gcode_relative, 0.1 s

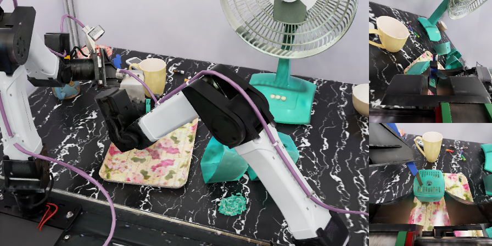R 313 191 72, 94 22 -25, 23 -97 0, 83. L 367 237 139, 59 -79 -15, -58 -55 61, 11. Camera -475 -183 714, 76 23 -61, 30 -95 0

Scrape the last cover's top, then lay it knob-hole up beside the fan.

T1 G91 G1 X0.0 Y0.0 Z0.0 A0.0 B0.0 C0.0 S41.9
T2 G91 G1 X-3.2 Y-0.6 Z-0.3 A0.0 B0.0 C0.0 S0.0
